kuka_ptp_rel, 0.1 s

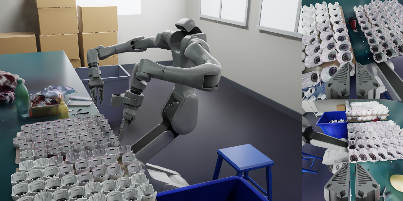R joints -67 -80 -26 -91 27 -4 78, 181 -312 105, 4 59 -81, 100 -8 -1, 24. L joints 44 81 39 -124 -142 63 62, 196 273 139, 31 -8 -95, -26 -97 0, 23. Base. Camera 549 1662 847, -32 -88 -34, -94 35 0

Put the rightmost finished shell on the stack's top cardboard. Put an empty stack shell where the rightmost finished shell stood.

R: PTP_REL {A1 2.16, A2 -0.87, A3 -3.37, A4 0.02, A5 0.50, A6 1.61, A7 0.00}
R: GRIP(23.4)
L: GRIP(22.0)
